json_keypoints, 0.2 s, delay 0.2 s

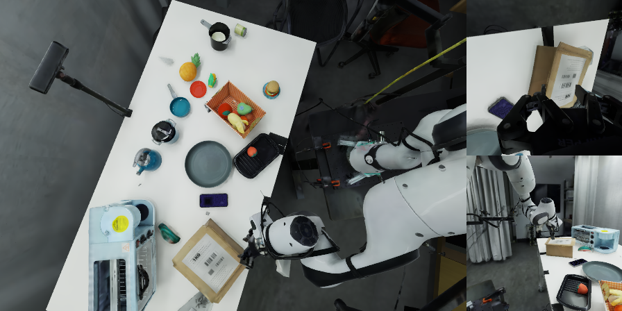R 682 250 212, 47 39 -79, 47 65 60, 61. Camera 668 -52 886, -2 -10 -99, -98 18 0
{"arm": {"points": [626.0, 202.6, 306.6, 663.2, 223.2, 187.3, 700.9, 276.0, 235.7]}}

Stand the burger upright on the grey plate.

{"arm": {"points": [613.8, 138.7, 309.0, 645.1, 153.6, 186.4, 686.2, 212.2, 234.1]}}
